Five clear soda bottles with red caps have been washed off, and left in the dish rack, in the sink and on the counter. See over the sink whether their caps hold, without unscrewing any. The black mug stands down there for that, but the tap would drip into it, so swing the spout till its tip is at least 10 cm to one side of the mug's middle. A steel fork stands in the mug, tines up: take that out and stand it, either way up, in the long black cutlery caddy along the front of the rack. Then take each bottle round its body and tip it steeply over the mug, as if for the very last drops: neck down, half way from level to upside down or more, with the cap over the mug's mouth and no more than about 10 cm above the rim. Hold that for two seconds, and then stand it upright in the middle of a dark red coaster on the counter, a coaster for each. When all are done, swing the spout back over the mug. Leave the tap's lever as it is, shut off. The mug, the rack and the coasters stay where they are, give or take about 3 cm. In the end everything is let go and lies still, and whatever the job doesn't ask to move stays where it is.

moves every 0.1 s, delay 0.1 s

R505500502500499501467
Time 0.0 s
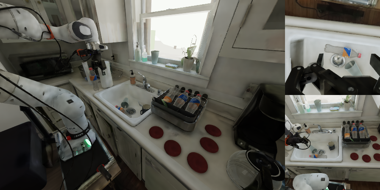C532 R422571429510598482421518559084e368508333

R509501504501498501467
R523502508502494503470
R536503512503491504480
R556505518504486506490
R569507522504483507500
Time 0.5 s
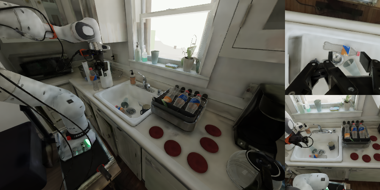C532 R429572432507599486417514554051e372506336

R581510526505481507500
R587512528505480507500
R590514529506479506500
R591515529506478505500
R591516529506478504500
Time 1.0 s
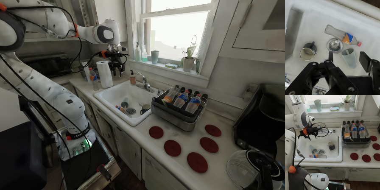C532 R458576441501600496406502533051e386500348

R591517529506478503500
R591518530506478501500
R591519531506478501500
R585519530506479500500
R581519529507480500500
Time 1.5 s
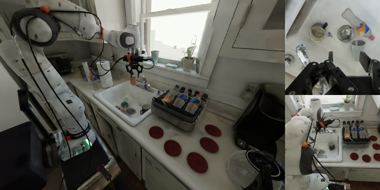C532 R490582450499600504400499507051e404499365

R570517526506483500500
R560514522505486499500
R544510517504489499500
R532506514504492499500
R519502509503495500500
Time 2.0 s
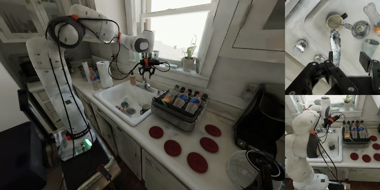C532 R510588456499600508400500491051e417502377

R511500505503497500500
R506499502
R503499501
R502499500
hold
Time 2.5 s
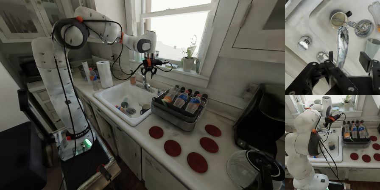C532 R513588458499600510401500489051e420503379

R502500499
hold
hold
hold
hold
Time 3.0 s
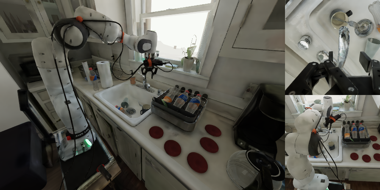C532 R513588457498599511401500488051e420503379

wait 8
R498505499
R498510499
R496524499500502500500
R494536498500503500500
R494546498499503500500
R495550498
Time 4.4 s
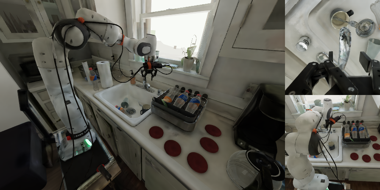C532 R513596457499599511401500489051e421504380

R496540499
R497529499
R495515499501504500500
R493504499501505500500
R486499499501509500500
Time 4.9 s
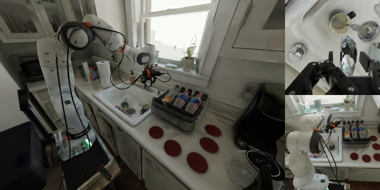C532 R512608457499599510401500490051e422505382

R480497499500512500500
R469496498500517500500
R460495497500520499500
R454494498500523499500
R451493498499524499500
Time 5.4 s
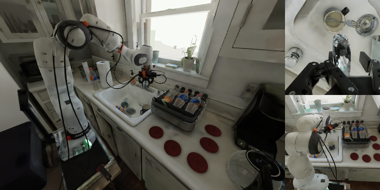C532 R504609459500599512400499509051e419503380

R451493499499525499500
R453494501499525498500
R455495503499525498500
R457495505499525498500
R459495508499525498500
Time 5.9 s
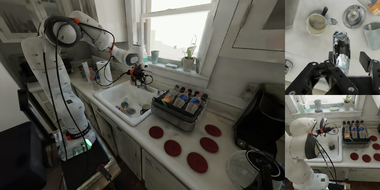C532 R488609463502599511407498538051e411500375

R461495510499525498500
R464495512499525498500
R466495514499525498500
R468495516499525498500
R470496518499525498500
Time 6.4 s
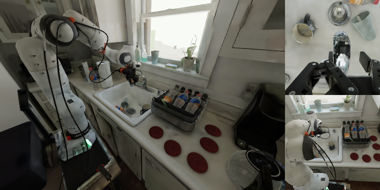C532 R476609470505599510421498561051e408500374

R472496521499525498500
R474496523498525498500
R477496527498525498500
R480496532498525498500
R483497536498526499500
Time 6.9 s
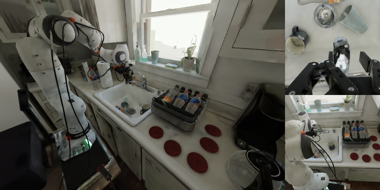C532 R463608480509599508444498583051e406500377

R486498538497526499500
R489498539497527500500
R491498541496527500500
R494498541496527500500
R496498541496526500500
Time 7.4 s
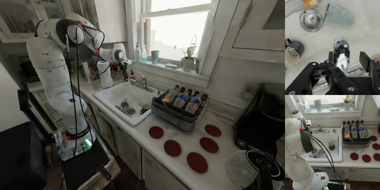C532 R457608494510599506472497596051e409503385

R499499536496523499500
R501499530496519499500
R503499521496515499500
R504499515496512499500
R505498507495508499500
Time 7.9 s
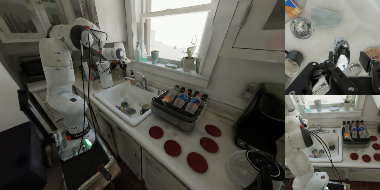C532 R455608506510599504493496600051e413506393

R505497502495505498500
R504497499496504498500
R504497498496503498500
R503497497496503498500
R503497497496502498500
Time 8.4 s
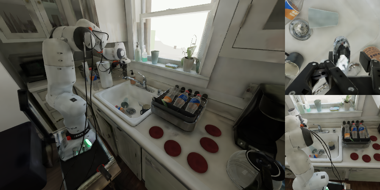C532 R456608507510599503496497600051e413507396

R503498498497502499500
R502499498
R502500498
R502501499
hold
